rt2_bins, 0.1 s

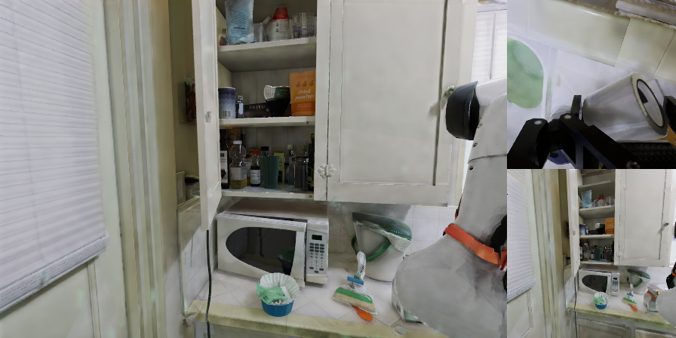R 74 -542 53, 5 -32 -95, 50 83 -26, 76. Camera -78 423 561, 85 -52 -11, -52 -85 0

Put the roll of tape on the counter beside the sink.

0 128 128 125 128 128 128 146
